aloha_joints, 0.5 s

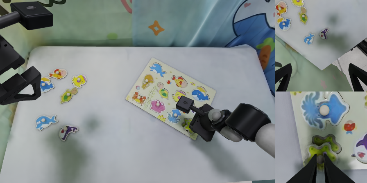R joints -32 74 -53 -118 30 52 -30, 347 -283 30, 4 15 -99, 79 -61 -6, 11. L joints -101 42 -80 -92 82 81 -23, 398 148 316, -2 -3 -100, -69 -72 3, 89. Camera 251 -48 607, 37 -7 -93, -5 -100 6
[-1.757, 0.725, -1.396, -1.605, 1.425, 1.415, -0.401, 0.99, -0.553, 1.296, -0.923, -2.052, 0.516, 0.910, -0.529, 0.12]

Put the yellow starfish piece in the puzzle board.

[-1.757, 0.725, -1.396, -1.605, 1.425, 1.415, -0.401, 0.99, -0.556, 1.264, -0.918, -2.030, 0.497, 0.928, -0.547, 0.00]
